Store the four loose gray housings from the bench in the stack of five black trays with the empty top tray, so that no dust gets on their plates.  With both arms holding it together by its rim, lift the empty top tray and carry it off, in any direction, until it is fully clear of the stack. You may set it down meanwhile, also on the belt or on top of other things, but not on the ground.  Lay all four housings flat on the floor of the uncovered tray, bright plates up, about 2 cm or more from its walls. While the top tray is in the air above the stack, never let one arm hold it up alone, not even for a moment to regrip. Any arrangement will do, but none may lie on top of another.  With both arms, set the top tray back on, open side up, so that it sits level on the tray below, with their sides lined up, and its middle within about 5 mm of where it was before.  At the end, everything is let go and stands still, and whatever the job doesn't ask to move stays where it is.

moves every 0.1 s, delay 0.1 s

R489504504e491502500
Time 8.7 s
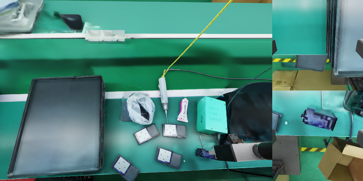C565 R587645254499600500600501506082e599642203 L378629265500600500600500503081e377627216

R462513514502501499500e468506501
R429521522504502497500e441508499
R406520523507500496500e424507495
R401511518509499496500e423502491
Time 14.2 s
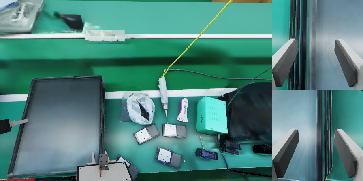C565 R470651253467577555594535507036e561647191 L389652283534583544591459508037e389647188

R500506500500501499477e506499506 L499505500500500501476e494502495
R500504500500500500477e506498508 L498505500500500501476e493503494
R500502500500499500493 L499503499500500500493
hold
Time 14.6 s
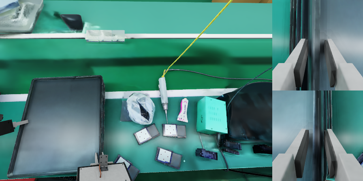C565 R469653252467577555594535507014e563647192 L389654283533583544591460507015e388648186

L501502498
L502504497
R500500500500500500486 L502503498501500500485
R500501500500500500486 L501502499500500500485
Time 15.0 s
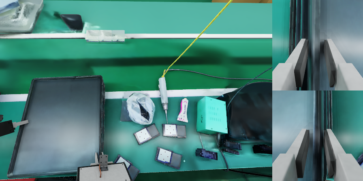C565 R469653252467577555593535506012e563647192 L388653283533582547591459508012e388648185

R500501500500500499489 L501502499499501500489
R500500500500500499489 L500501499500501500490
R500499500501500500489 L500501499500500501490
R500494500 L500496499
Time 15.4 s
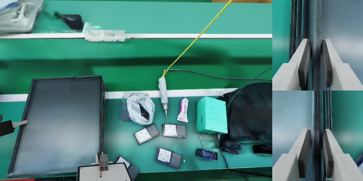C565 R470653252468577555593535506011e563647192 L388653283533582547591459508011e388648185

R499489500 L500491500
R498485501500499501492e498494513 L500488500
R498486501500499501492e500494514 L500488500
R500488506502500500492 L500489505
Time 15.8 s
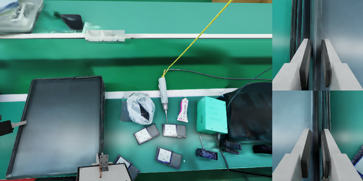C565 R470651251469578553594534506009e562646194 L388652282532584545591460509010e388648186

R501490509 L501490509
R501490510 L501490510501501500492
R501493512502500500492 L502492512502501500492
R502497514e507495512 L502495513503500500492
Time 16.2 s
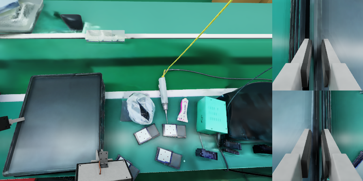C565 R470647255468577555594534507008e562644199 L388648286532583545591460508009e387646191

R502498514502500500492e509495512 L502496513
R502498514503501500492 L502496513502501501492e494497507
R502498514 L502495514e494497506
R502498514502500501492 L501496513502501500492
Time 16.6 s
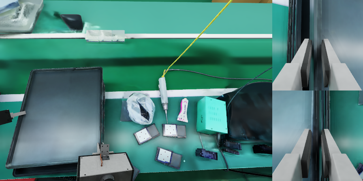C565 R471646261468576557594533507008e564642202 L389646291532582548591460507009e386644193

R502499514503500500492 L502496514503500500492
R503499513 L502496513
R502498508 L501497507
R501498509502500500492e507497508 L501497508502501500492
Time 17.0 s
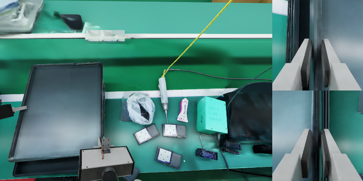C565 R471646266468574559594534508008e566641204 L389645297532581549592460506009e385643196

R501498512e508496509 L502496512
R502498514502500501492 L502496514502501501492
R502498514503500500492 L502496514503501501492
R503498514 L502496513
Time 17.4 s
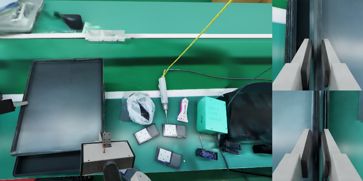C565 R472646271468573561594534509008e567640207 L389644301532580552592460505009e385642198

R502498514502500500492 L502496513502501500492
R502498514503500501492 L502495513503501500492
R502498512 L502496512
R501498512502500500492 L502496513502501501492
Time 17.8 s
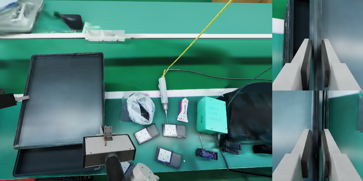C565 R472645277467571563593534510008e569639209 L390642308532578554591460504009e385640201

R501498514 L502495514
R502498514502500500492 L502496514503501501492
R502497514503500500492 L501496514503500501492e495497504
R502497514 L501496513502501501492
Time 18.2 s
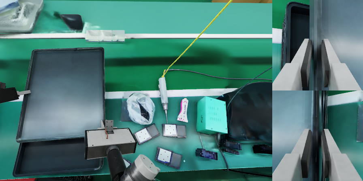C565 R473645284467569565593534511008e570638211 L391641314531576556592460503009e384638203

R502498514502500500492 L502495513502501500492
R501498514503500500492 L502495514503501500492
R501498513 L502496513
R502498512502501500492 L502496512502501501492
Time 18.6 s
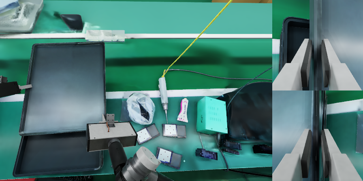C565 R473644289467567567593534512008e571637212 L391640319532575558592460502009e383636206

R502498514 L502495513
R502498514502500500492 L502496513502501501492
R502497514 L502496513503501500492
R502498514502500500492 L502495514
